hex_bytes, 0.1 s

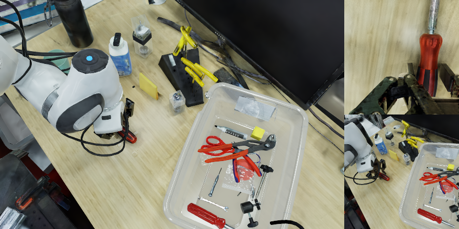R -158 794 354, 1 100 0, 62 0 78, 42. Camera 813, 0 89 46, 100 0 0

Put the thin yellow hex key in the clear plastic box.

8008087777EB7FC80284F
